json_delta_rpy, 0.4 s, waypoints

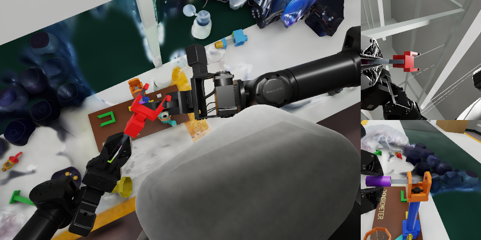R 335 75 218, 30 74 -60, 3 -64 -77, 18. L 255 132 323, 42 -71 57, -63 -68 -39, 8. Camera 145 34 873, 19 -7 -98, -34 -94 0

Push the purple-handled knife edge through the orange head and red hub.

{"right": {"position": {"x": -15.1, "y": 0.7, "z": 3.6}, "rotation": {"roll": -2.8, "pitch": 1.5, "yaw": 0.9}, "grip": 0.00}, "left": {"position": {"x": 0.2, "y": 0.0, "z": 0.1}, "rotation": {"roll": 0.0, "pitch": 0.1, "yaw": 0.0}, "grip": 0.00}}
